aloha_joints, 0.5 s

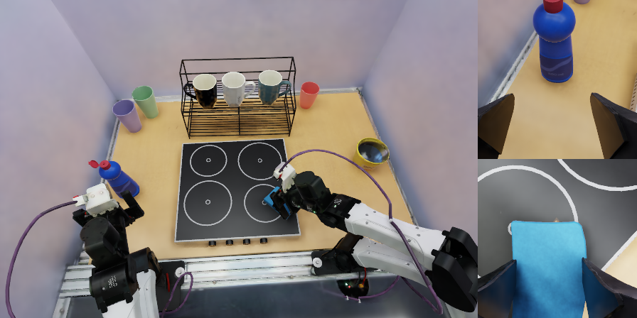R joints 42 55 23 -8 0 0, 199 -124 70, 56 51 -66, 67 -74 0, 66. L joints 16 3 29 -40 -5 -1, 166 371 202, 90 37 -23, 38 -93 1, 84. Camera -129 27 879, 52 -2 -85, -7 -100 -2
[0.287, 0.045, 0.501, -0.696, -0.093, -0.020, 0.99, 0.726, 0.954, 0.395, -0.144, -0.004, 0.004, 0.77]

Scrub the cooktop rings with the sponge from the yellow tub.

[0.287, 0.045, 0.501, -0.696, -0.093, -0.020, 1.00, 0.733, 1.140, 0.457, -0.015, 0.005, 0.008, 0.29]
